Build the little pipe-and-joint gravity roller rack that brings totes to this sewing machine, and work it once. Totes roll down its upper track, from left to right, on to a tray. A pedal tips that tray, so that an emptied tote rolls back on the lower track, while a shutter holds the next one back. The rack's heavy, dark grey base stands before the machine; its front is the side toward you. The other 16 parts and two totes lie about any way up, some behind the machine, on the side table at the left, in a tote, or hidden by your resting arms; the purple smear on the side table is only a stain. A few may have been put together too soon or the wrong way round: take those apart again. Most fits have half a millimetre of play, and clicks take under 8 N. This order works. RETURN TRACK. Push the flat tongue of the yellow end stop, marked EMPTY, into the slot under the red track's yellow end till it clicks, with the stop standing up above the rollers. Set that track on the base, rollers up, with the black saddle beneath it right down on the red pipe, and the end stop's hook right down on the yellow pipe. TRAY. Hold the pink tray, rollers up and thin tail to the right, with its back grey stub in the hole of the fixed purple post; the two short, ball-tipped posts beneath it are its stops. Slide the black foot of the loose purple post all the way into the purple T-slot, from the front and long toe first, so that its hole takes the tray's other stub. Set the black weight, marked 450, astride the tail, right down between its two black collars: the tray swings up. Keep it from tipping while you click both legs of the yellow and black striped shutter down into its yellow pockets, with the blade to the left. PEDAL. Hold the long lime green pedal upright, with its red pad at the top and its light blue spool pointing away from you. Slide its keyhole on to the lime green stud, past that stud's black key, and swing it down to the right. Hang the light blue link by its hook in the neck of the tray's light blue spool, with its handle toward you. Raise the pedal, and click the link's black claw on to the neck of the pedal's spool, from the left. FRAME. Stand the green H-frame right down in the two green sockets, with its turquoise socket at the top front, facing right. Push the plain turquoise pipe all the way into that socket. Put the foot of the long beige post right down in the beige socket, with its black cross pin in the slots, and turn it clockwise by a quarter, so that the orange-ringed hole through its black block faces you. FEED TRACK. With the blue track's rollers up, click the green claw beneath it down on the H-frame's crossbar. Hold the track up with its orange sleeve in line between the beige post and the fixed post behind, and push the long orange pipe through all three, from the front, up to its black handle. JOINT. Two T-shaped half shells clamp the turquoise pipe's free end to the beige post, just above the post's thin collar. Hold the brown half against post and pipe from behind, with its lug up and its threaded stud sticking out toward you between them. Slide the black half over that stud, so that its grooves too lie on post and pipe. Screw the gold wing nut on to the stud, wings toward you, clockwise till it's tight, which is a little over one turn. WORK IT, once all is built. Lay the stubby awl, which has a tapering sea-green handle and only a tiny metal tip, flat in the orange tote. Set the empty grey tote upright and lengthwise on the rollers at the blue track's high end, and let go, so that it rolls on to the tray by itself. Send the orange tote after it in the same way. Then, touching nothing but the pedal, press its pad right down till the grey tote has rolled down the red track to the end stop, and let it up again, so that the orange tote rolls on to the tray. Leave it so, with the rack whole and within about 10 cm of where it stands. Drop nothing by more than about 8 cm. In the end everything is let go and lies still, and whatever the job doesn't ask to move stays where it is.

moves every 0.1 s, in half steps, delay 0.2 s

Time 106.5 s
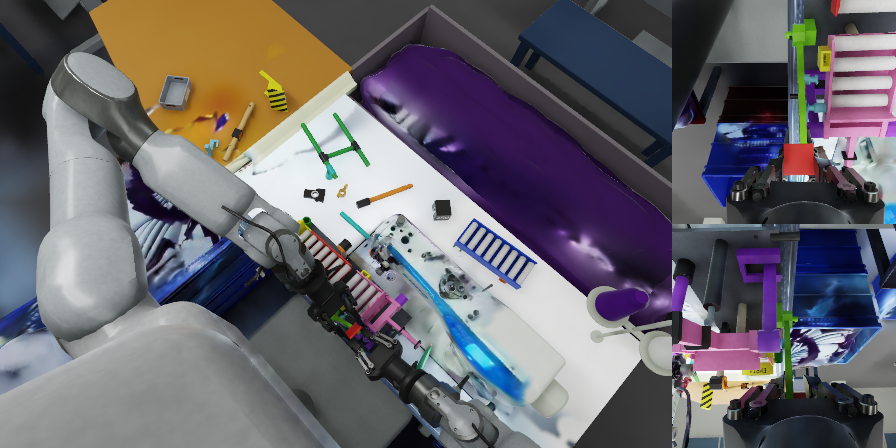C570 R510738276439551561430502429023e592630182 L512733274549573453571499571034e403642351

R557496456482524510500
R550510463468540524500
R536516462464542531500
R535518464461542531500
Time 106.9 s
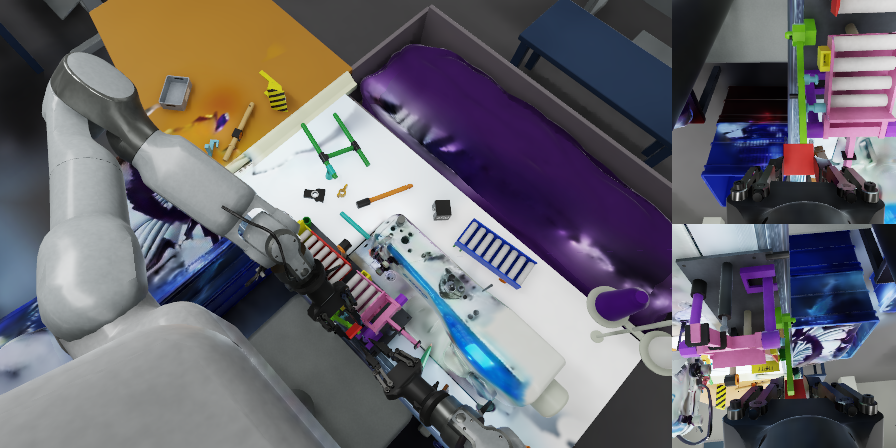C570 R516735269442551564422488439023e590625170 L512733274549573453570499571034e403642351

R534516463462542533500
R535512464465542533500
R536512462465544533500
R536508462465544533500
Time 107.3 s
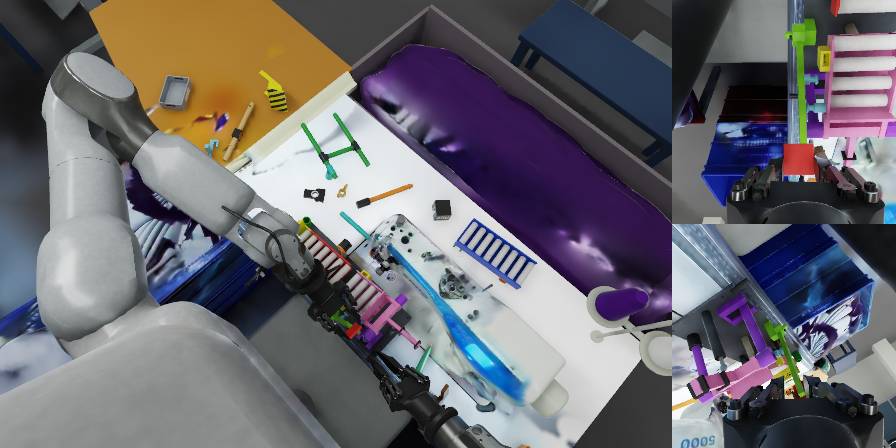C570 R521735264447553567416454470023e586624158 L512733274549573453570499571034e403642351

R533506461466546534500
R534504463469546534500
R531502463472548535500
R534500466472550535500
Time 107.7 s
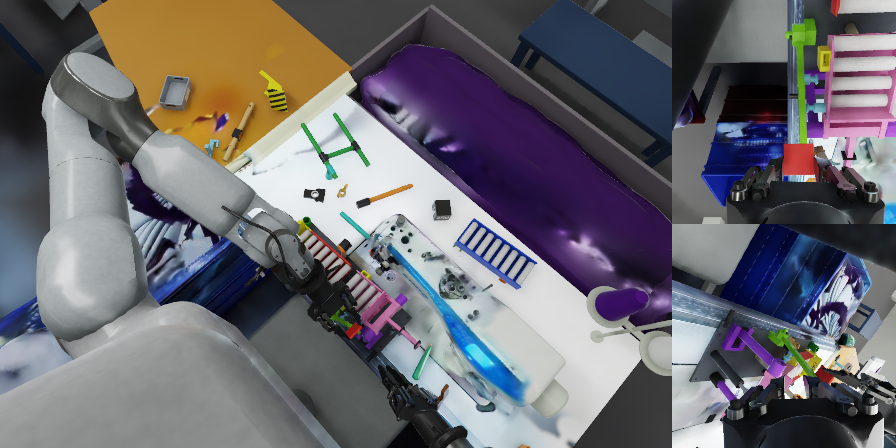C570 R525734257454556569428431508023e576626142 L512733274549573453570499571034e403642351

R530498467475550535500
R531496471477550535500
R525498471477552538500e403520433
R520502467478550539500e413508448
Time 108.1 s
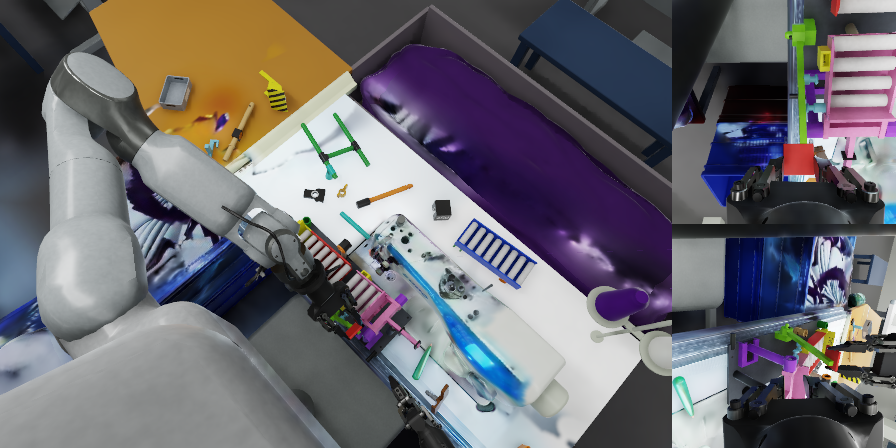C570 R529731252463558573456420541023e558631124 L512733274549573453570499571034e403642351

R511506464481548540500
R511506467481548540500
R505508466483548541500
R504510468485548541500
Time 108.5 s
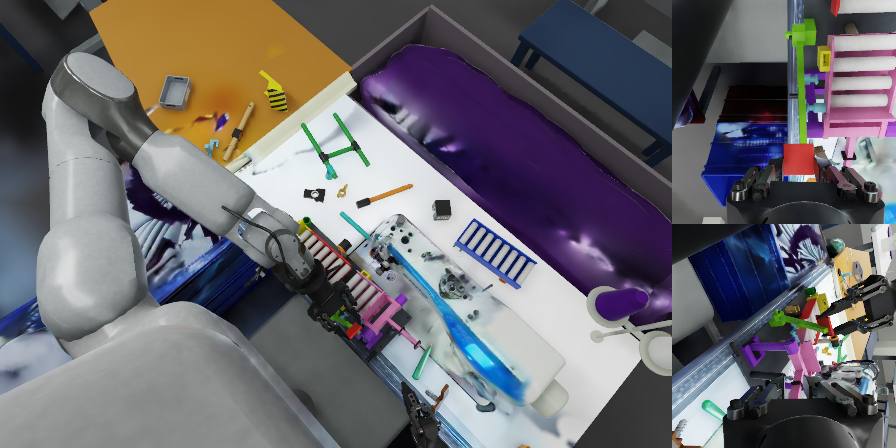C570 R533729248474558577497420560023e542633114 L512733274549573453570499571034e403642351

R501516467485546544500
R499516472487546543500
R499520472490546543500
R495524473491546545500
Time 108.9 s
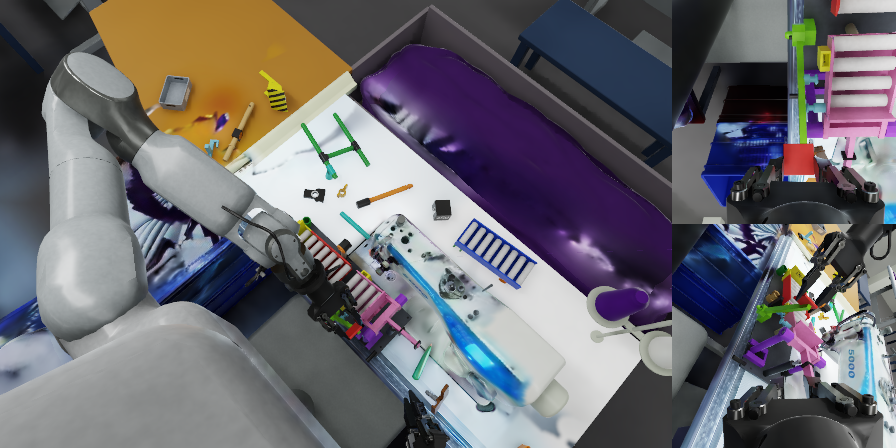C570 R535729245486558580546433558023e530632110 L512733274549573453570499571034e403642351

R497530471491546545500e471496493
R495530473494544545500e474498494
R497534471494544545500
R502538472492546543500
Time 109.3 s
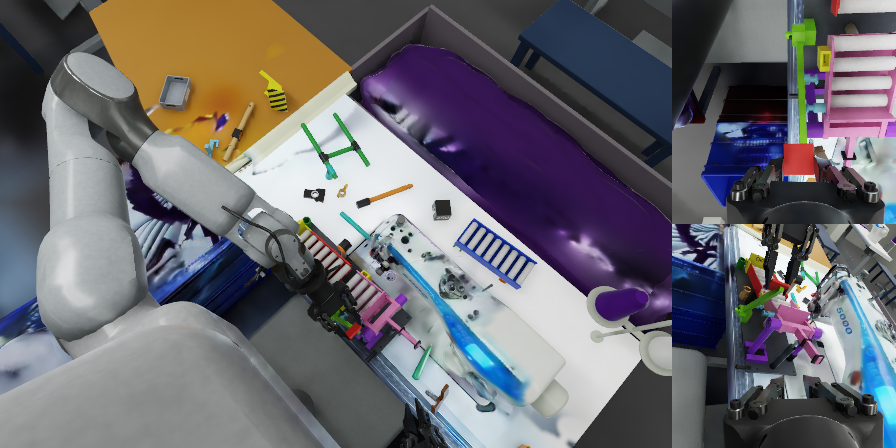C570 R536732242493559581577452541023e524632108 L512733274549573453570499571034e403642351

R505538472492546543500
R505538472494546545500
R508538469491546545500
R511538470491544545500
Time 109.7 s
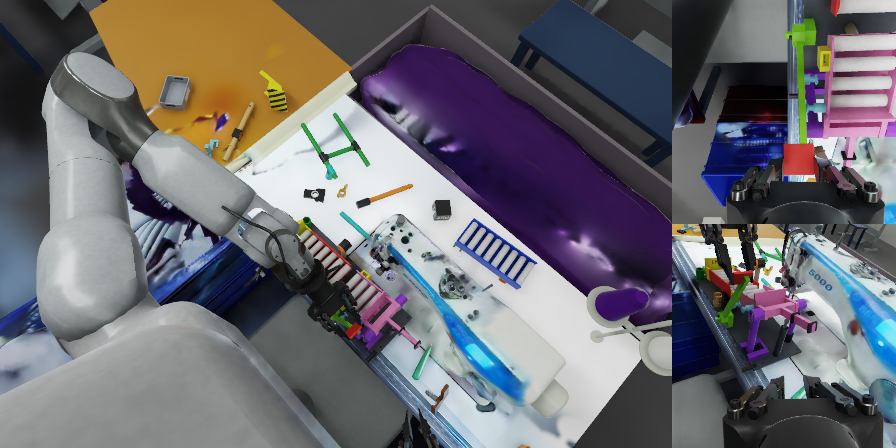C570 R539739237503563577599485509023e517634107 L512733274549573453570499571034e403642351

R504520483495526525500
R499510493500508506500
R495506497
R495506494
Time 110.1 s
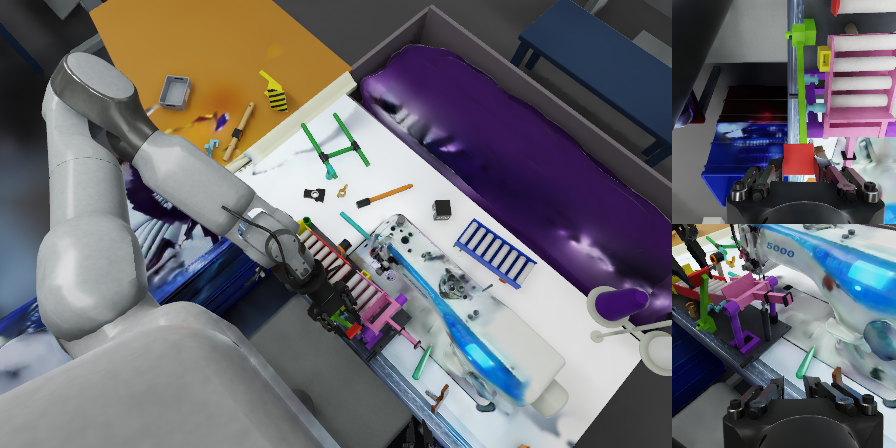C570 R540742235505567574600499494023e514636107 L512733274549573453570499571034e403642351

R495508494
R495508494
R496506495
hold
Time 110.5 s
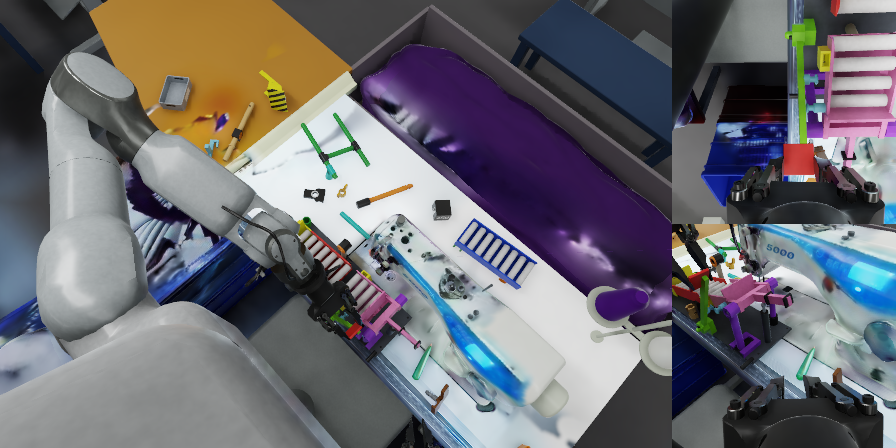C570 R540742235505566575600500493023e513636107 L512733274549573453570499571034e403642351

hold
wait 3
L508510485505498503500
L516520473511498507500
L521524466511500509500
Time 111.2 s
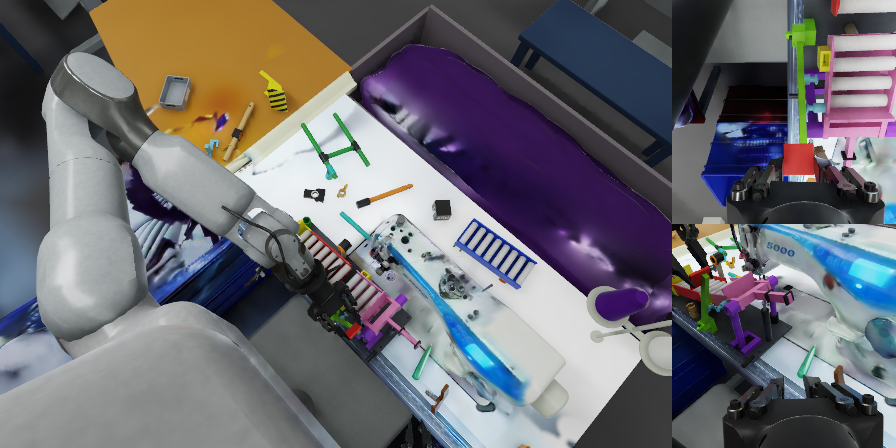C570 R540742234505566575600500493023e513636107 L513734273549574455569498572034e406644352

L521526469509500511500
L522530471509502511500
L521532472509502511500
L520534475509500511500
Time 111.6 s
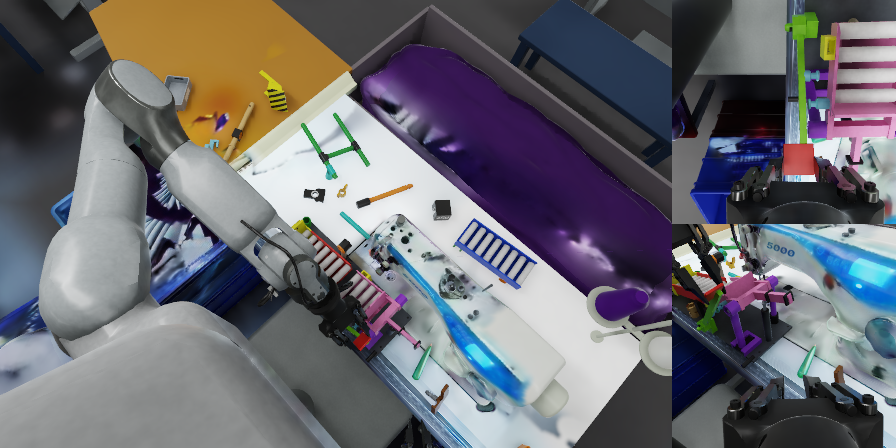C570 R540742234505566575600500493023e513636107 L518739268544581461570497572034e419650353

L520536477509500511500e584518499
L519538479509500511500e590508497
L514538480509502511500
L513540481509502511500
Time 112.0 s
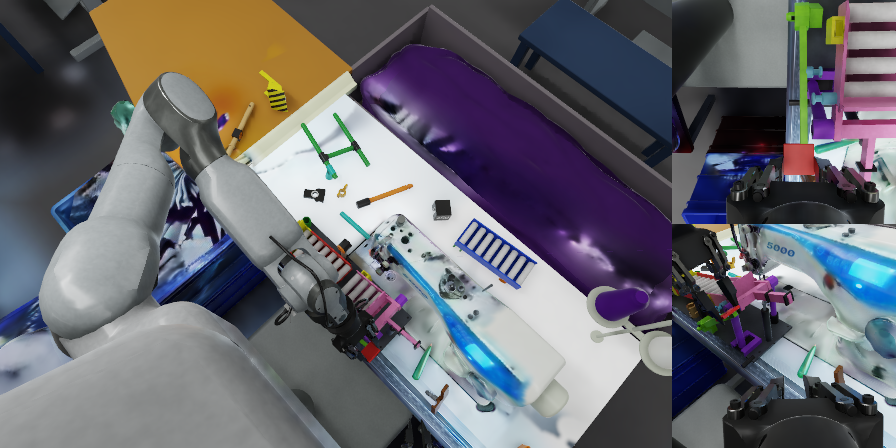C570 R540742234505566575600500493023e513636107 L523748263537587468569497572034e437656352

L514542483510502512500e579512485
L511544485510500512500e584502484
L510544487511502509500
L507546489509502511500
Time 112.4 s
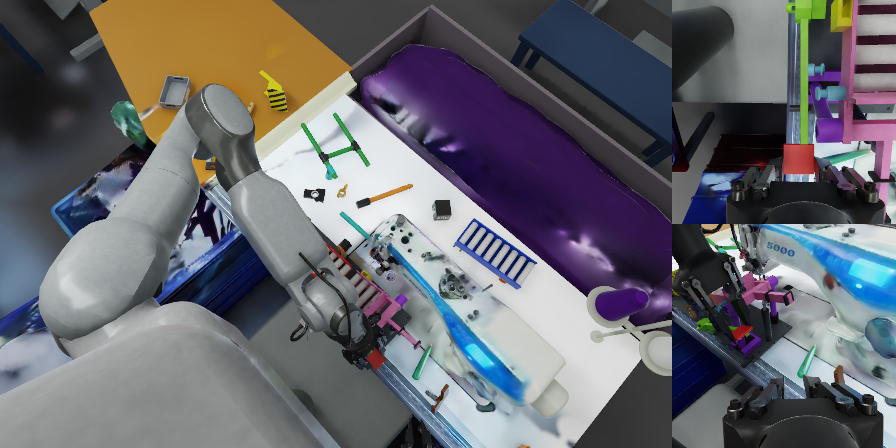C570 R540742234505566575600500493023e513636107 L525755260531591474569497572034e450658350

L505548490510500512500e574498476
L502544493509500511500e573490477
L500536494508502509500
L499530496507502508500
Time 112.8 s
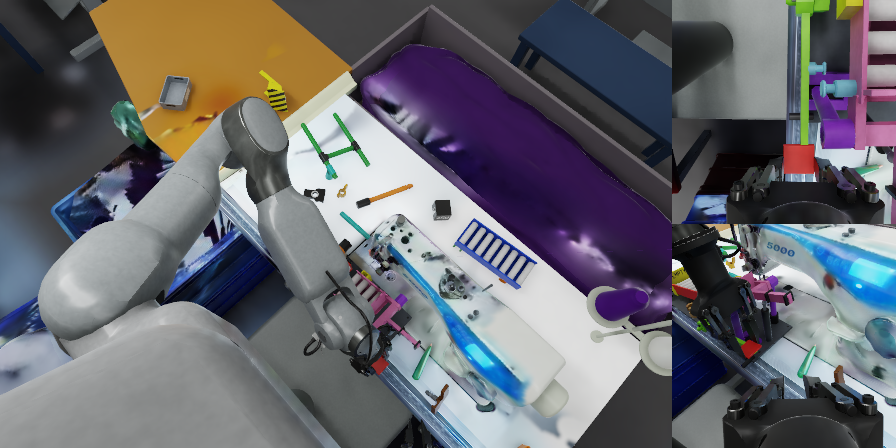C570 R540742234505566575600500493023e513636107 L527764259525595480570497572034e463659346

L497520497e541482489
L497516497503500503500e543472489
L497516500504502505500
L496516498504502505500
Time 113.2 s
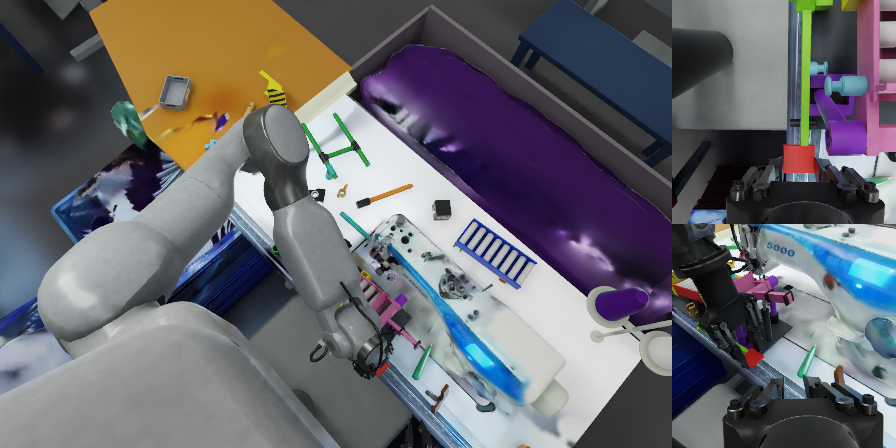C570 R540742234505566575600500493023e513636107 L527768259522596483570497572034e471657343

L497516500e539478485
L496518498504500505500e550470481
L496516501505502506500
L496510498
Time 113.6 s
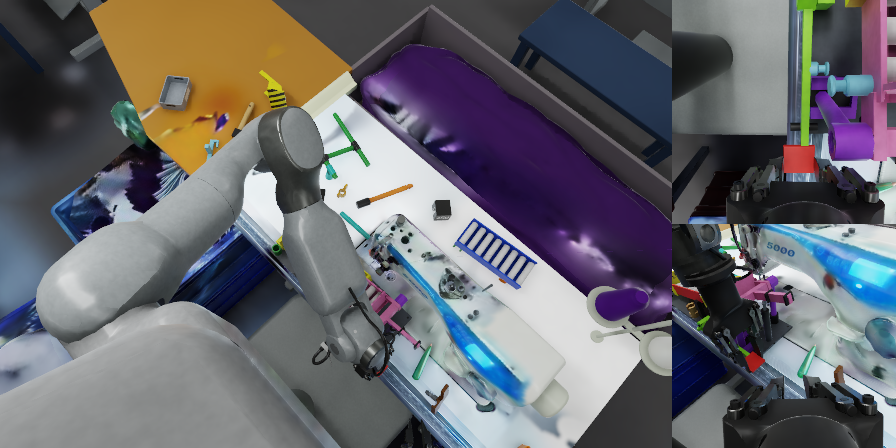C570 R540742234505566575600500493023e513636107 L527771258519597486570497572034e477654340

L497504500e519484492
L496502498e516484494
hold
L496502498
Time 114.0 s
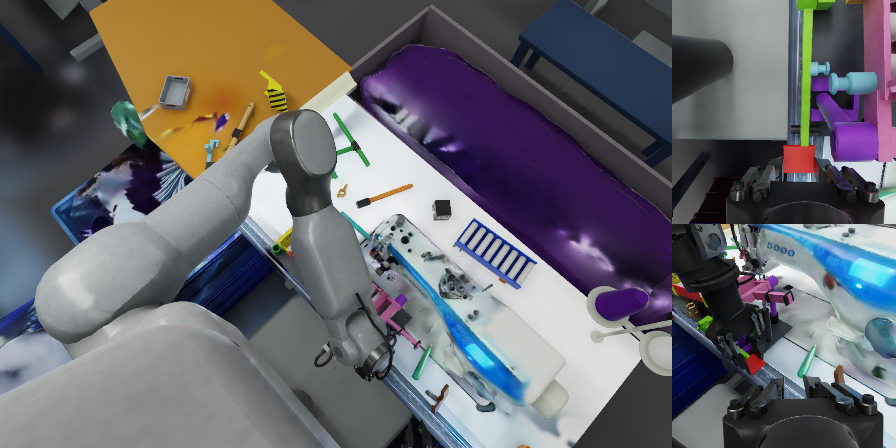C570 R540742234505566575600500493023e513636107 L527772259518597486570497571034e481651338

L496502498
hold
L497502500500500500516
L497500500500500500516
L499500498500500500512
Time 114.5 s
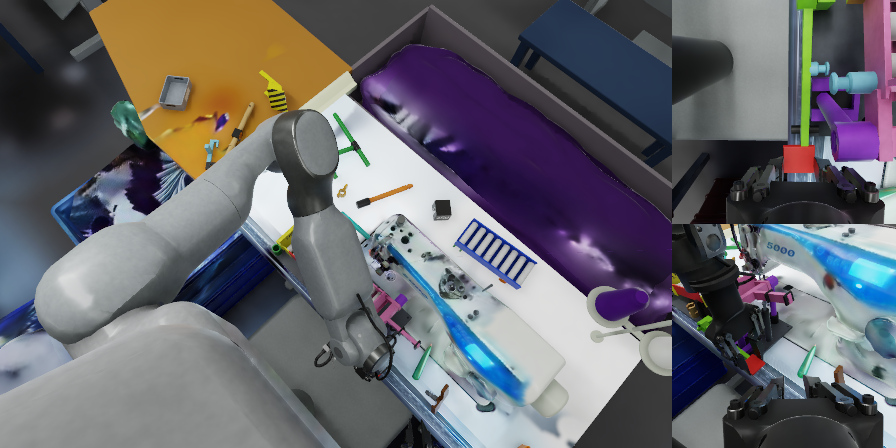C570 R540742234505566575600500493023e513636107 L527773258518597487570497571037e482651338

hold
hold
hold
hold
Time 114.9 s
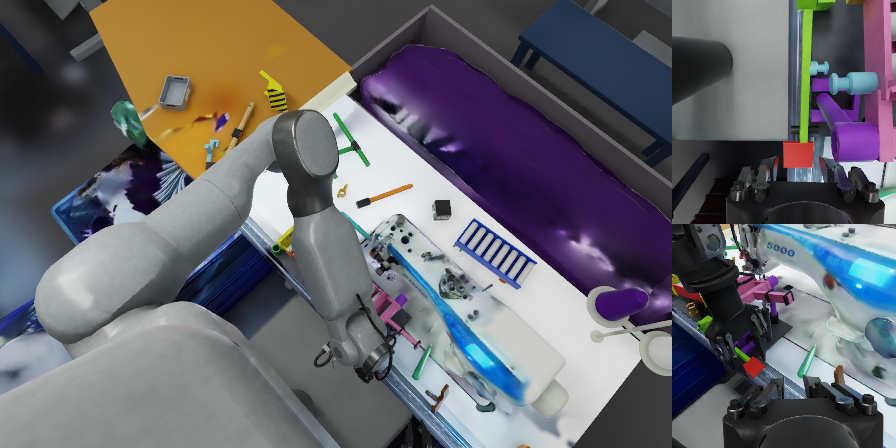C570 R540742234505566575600500493023e513636107 L527773258518597487570497571048e482650338

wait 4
L498490501
L496480501
L494452505e505450512
L493430511499498498500e506428516
L492400507497486487500
L487380500494474481500
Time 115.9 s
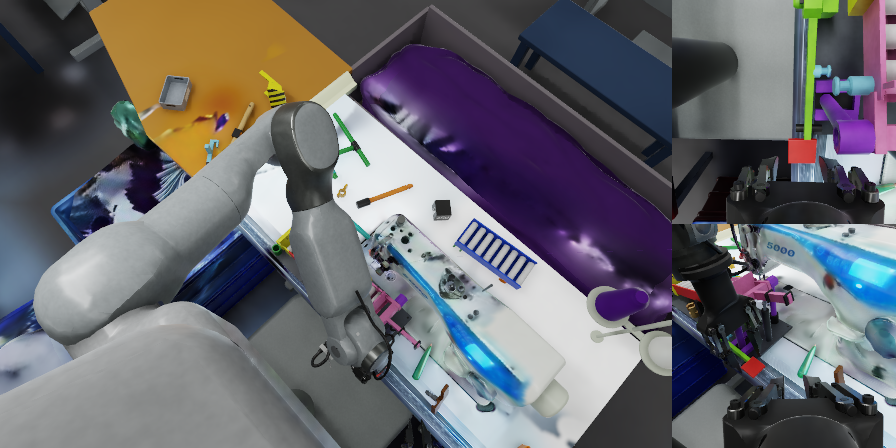C570 R540742234505566575600500493023e513636107 L525764259518597486570497572048e480644341

L475380516489466484500e428444551
L475388548487462485500e409430554
L470416588492460494500
L467438602493458498500
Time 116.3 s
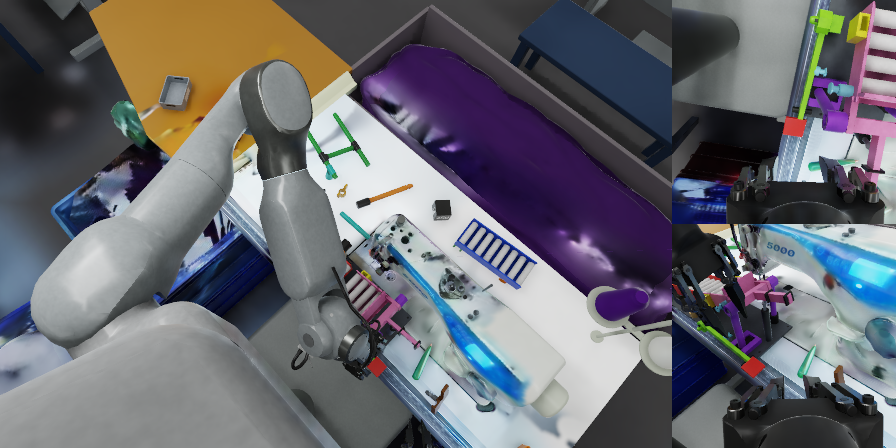C570 R540742234505566575600500493023e513636107 L521739268533593488546495589048e463632351

L471458617496458498500
L468474620497460500500
L469486624501458502500
L469492627503458500500
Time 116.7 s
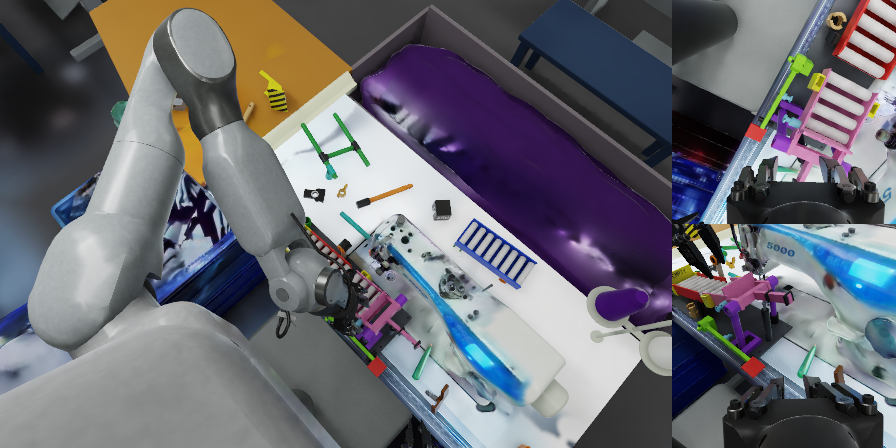C570 R540742234505566575600500493023e513636107 L515732289536593494521498598048e440624357

L470496628503460500500
L470500628503458500500
L470502631506456500500
L467502631507456499500
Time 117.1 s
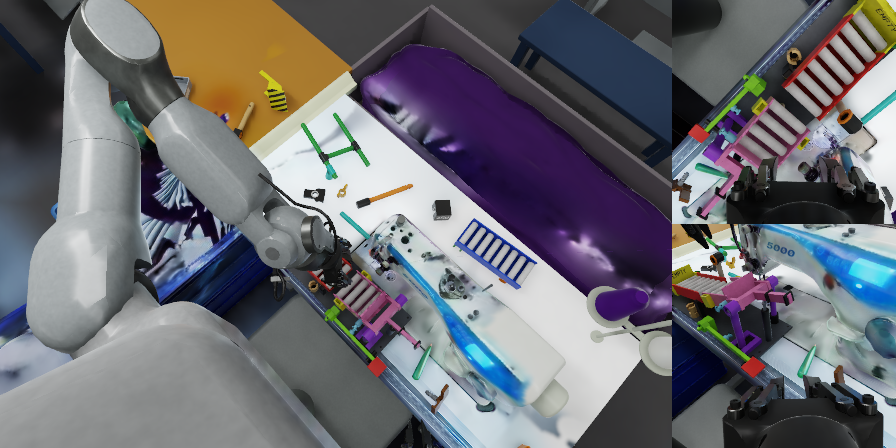C570 R540742234505566575600500493023e513636107 L507731317535593508487496599048e415621356

L466500632507454499500
L463500632506452498500
L463494632506450498500e439520478
L460492632504448499500e449520480
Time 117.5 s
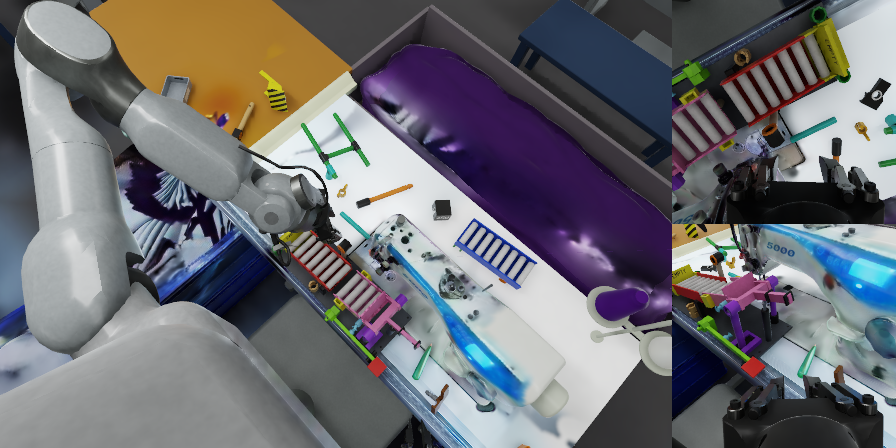C570 R540742234505566575600500493023e513636107 L499732344530593523455493589048e402622352

L460486629504448499500
L457484631506446500500
L456478630506444500500
L454476631506444500500
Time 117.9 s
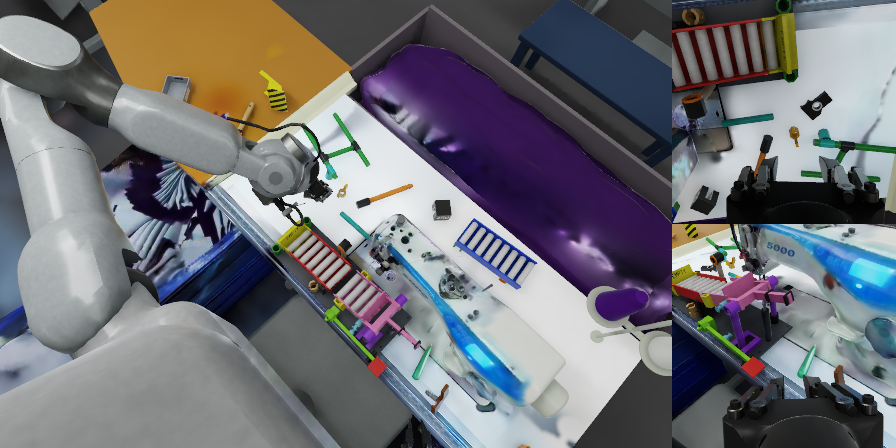C570 R540742234505566575600500493023e513636107 L489730368518592534425490566048e395624350

L453478630507442502500e504512502
L452480631508442503500e516514507
L452490625511442504500
L447496629515440505500
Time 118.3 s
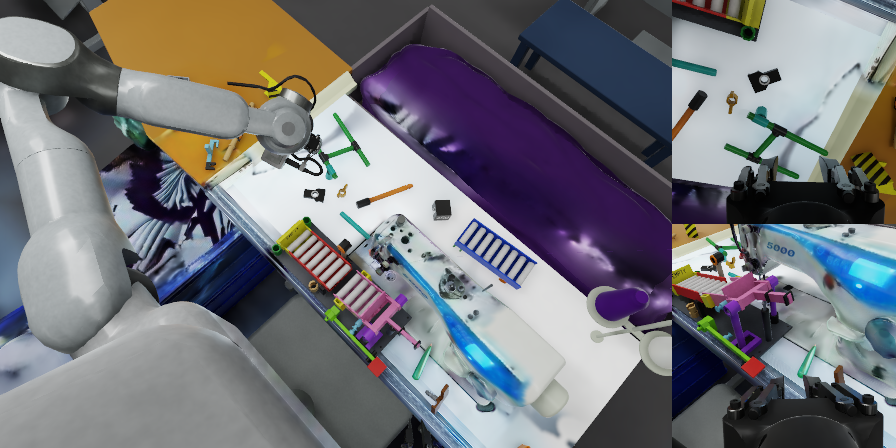C570 R540742234505566575600500493023e513636107 L478726393499591542405486529048e398625351

L448508624517440504500
L448514624521440503500
L448526618524440503500
L452532613527442501500
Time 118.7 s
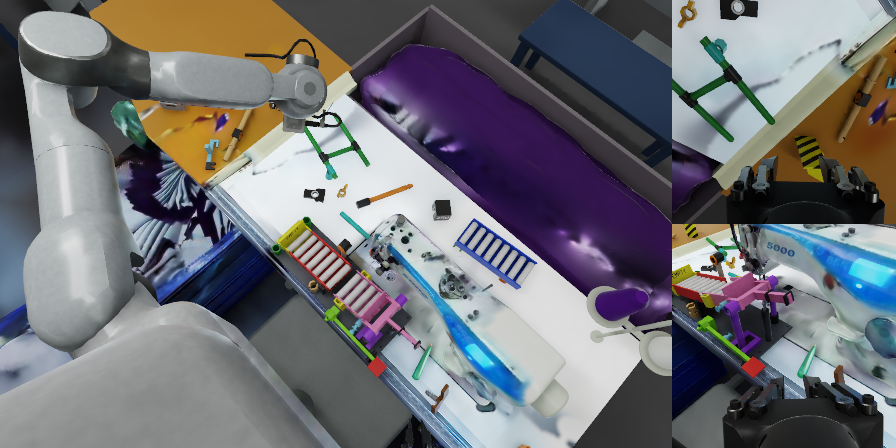C570 R540742234505566575600500493023e513636107 L468728414480586547402483490048e408627354

L454540606528442499500e579552512
L455544599530442498500e583562505
L461550586532444494500
L461550581533446493500
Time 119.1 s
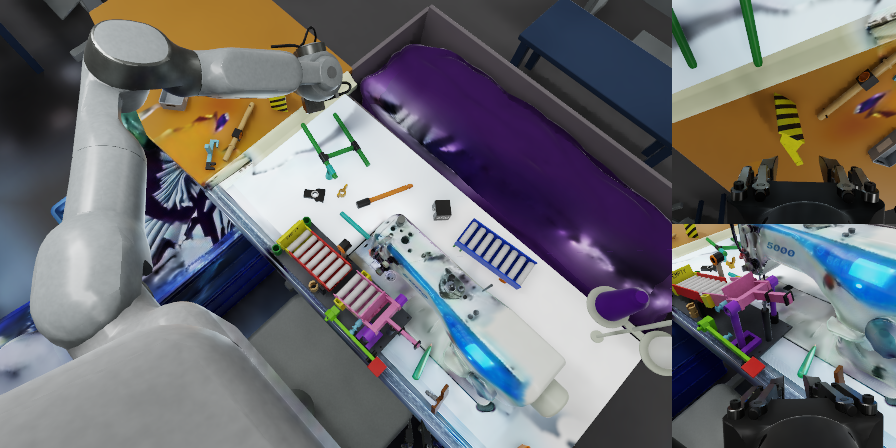C570 R540742234505566575600500493023e513636107 L460736434460576551415490448048e425636357

L472528547520468496500
L483504520507488499500
L494494508
L498496504
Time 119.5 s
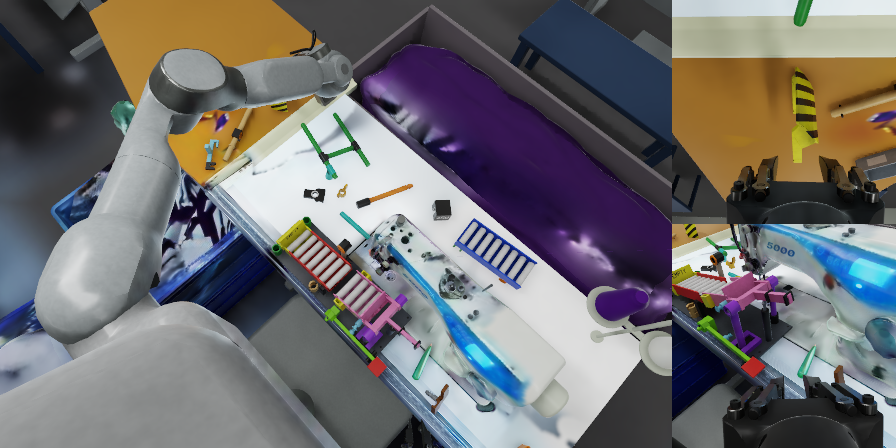C570 R540742234505566575600500493023e513636107 L455743443450570551430501429048e437646356

hold
hold
L492510509498500501487
L483520517497500500487
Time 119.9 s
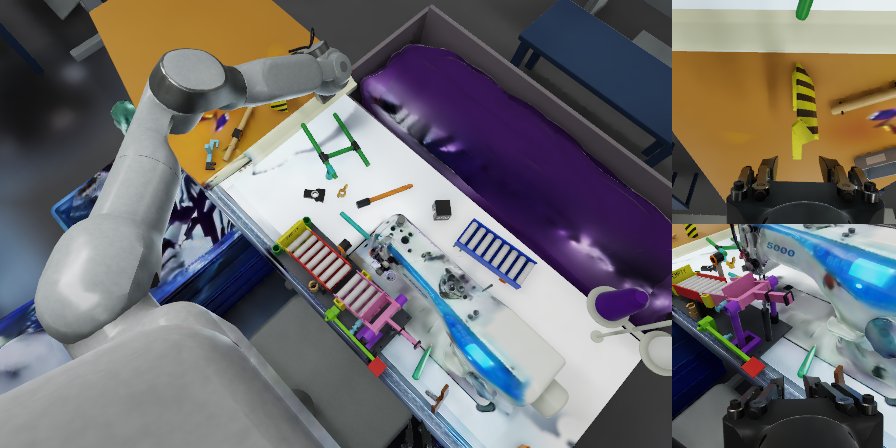C570 R540742234505566575600500493023e513636107 L455743443450570551430502429048e438646355

L477526520498500501491
L474526522
L480526517
L480524517
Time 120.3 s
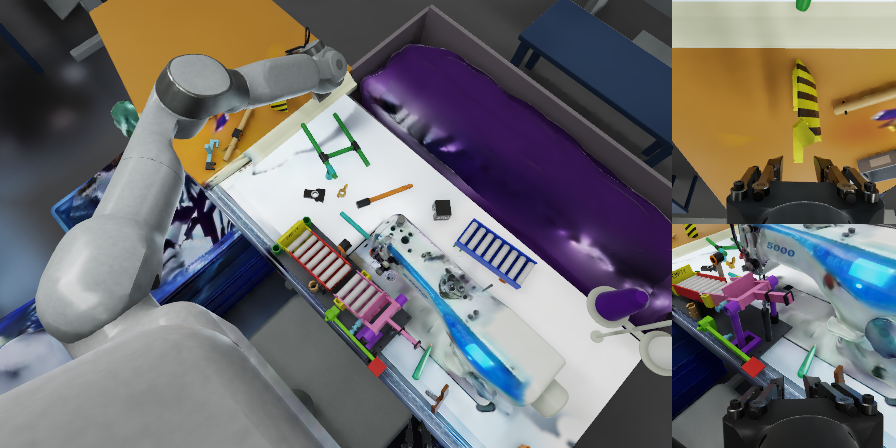C570 R540742234505566575600500493023e513636107 L452747447450570550429500429036e440649354

L483518514
L486514512
L491508508
L495506504
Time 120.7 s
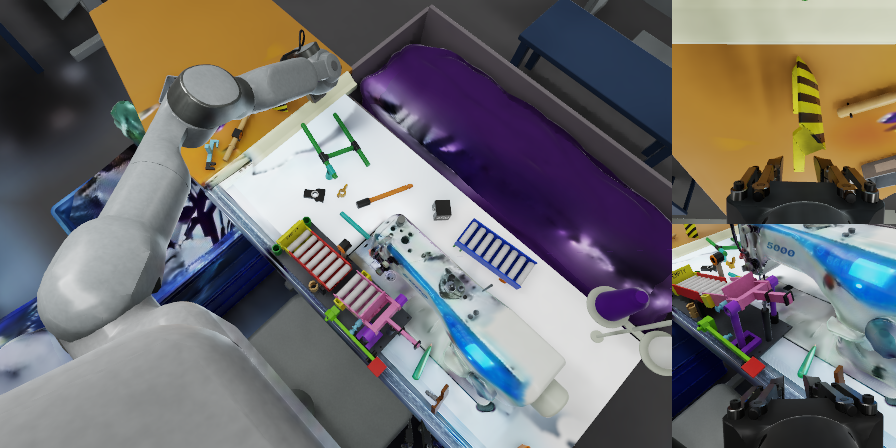C570 R540742234505566575600500493023e513636107 L449751450450570550430500429036e442653353

L498504501
hold
hold
hold
